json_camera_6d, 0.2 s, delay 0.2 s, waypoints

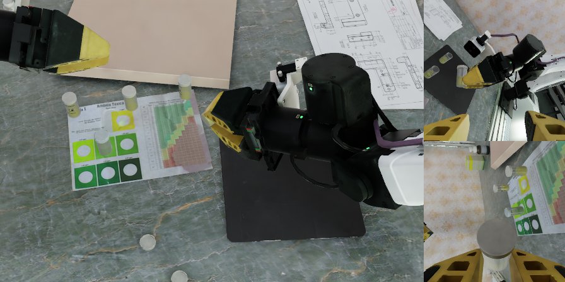R 5 -29 707, -83 -16 53, 33 63 71, 19. L -129 -102 613, 97 14 19, 19 3 -98, 43. Camera 711, 1 -55 -83
{"right": {"position": [0.005, -0.029, 0.707], "rotation": [0.444, -0.763, 0.471, 0.329, 0.627, 0.706], "gripper": 0.019}, "left": {"position": [-0.129, -0.102, 0.613], "rotation": [0.140, -0.990, -0.008, 0.186, 0.034, -0.982], "gripper": 0.043}}

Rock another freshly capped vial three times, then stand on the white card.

{"right": {"position": [0.005, -0.031, 0.708], "rotation": [0.545, -0.392, 0.741, 0.088, 0.906, 0.415], "gripper": 0.000}, "left": {"position": [-0.179, -0.061, 0.621], "rotation": [0.190, -0.933, -0.305, 0.392, 0.357, -0.848], "gripper": 0.043}}
